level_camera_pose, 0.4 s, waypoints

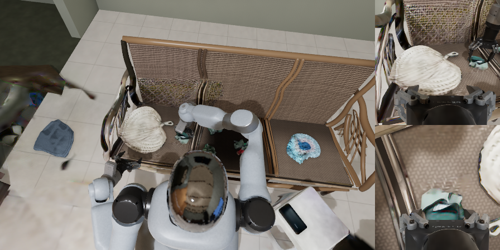R 2 1265 640, -7 100 4, -89 -8 44, 86. L -264 1132 457, 28 57 77, 94 -2 -33, 102. Camera 1285, 2 87 49, 100 -2 0
R500816410493600504411492544086 L434783364528557577594498467102

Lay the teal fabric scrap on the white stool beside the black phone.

R510795406494600506418492556067
